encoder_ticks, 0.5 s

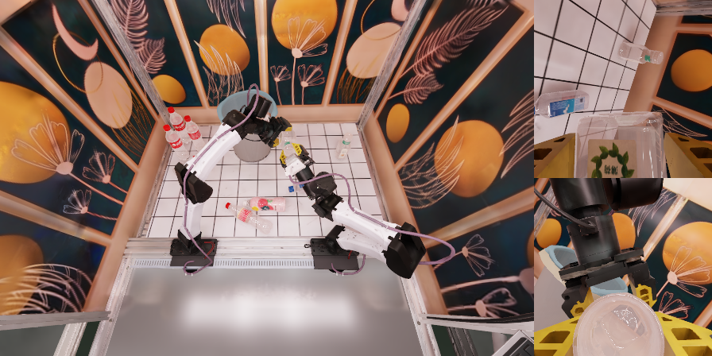R joints 46 52 28 39 15 -40, 269 -103 353, 85 47 25, 26 -78 57, 38. L joints -40 119 134 -58 19 -76, 374 -90 313, 30 -68 -67, 31 -59 75, 59. Camera -211 -42 954, 51 3 -86, 0 -100 -3
2576,2636,2365,2497,2223,1591,38,1589,3405,3568,1388,2260,1186,59

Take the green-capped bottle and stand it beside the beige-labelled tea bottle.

2576,2637,2365,2500,2219,1591,32,1589,3402,3558,1396,2260,1185,78
